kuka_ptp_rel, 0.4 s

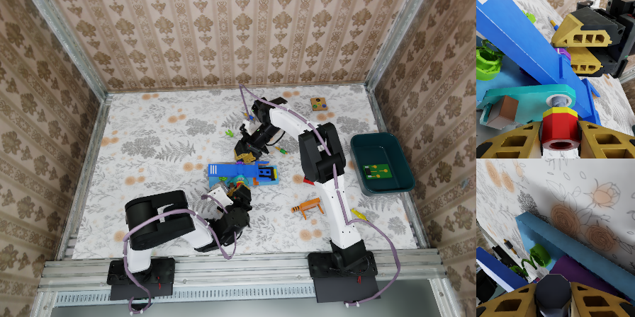R joints 22 138 112 -68 -48 13, 358 -8 65, -35 66 -67, 0 -71 -70, 21. L joints -75 112 31 56 -55 -69, 246 -3 67, 94 -23 -25, 2 -68 73, 24. Camera -138 -9 939, 49 1 -87, -3 -100 -2

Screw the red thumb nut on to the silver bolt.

R: GRIP(18.5)
L: PTP_REL {A1 0.28, A2 3.52, A3 -1.58, A4 8.21, A5 0.65, A6 -3.54}
L: GRIP(11.2)
